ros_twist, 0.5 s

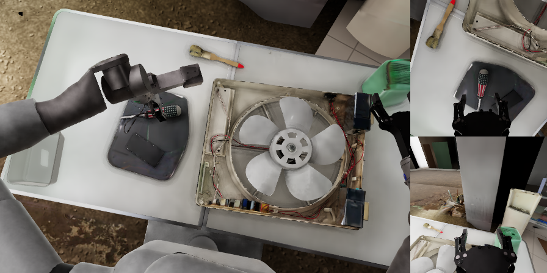R 464 -333 314, 93 25 -26, 26 -97 -1, 70. L 416 198 110, 15 -11 -98, -88 -47 -8, 70. Camera 159 20 1019, 20 4 -98, 19 -98 0

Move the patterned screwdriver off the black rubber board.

right_twist: {linear: {x: 0.000, y: 0.000, z: 0.000}, angular: {x: 0.00, y: 0.00, z: 0.00}}
right_gripper: {position: 0.070}
left_twist: {linear: {x: -0.015, y: -0.013, z: -0.025}, angular: {x: 0.17, y: 0.19, z: -0.27}}
left_gripper: {position: 0.070}
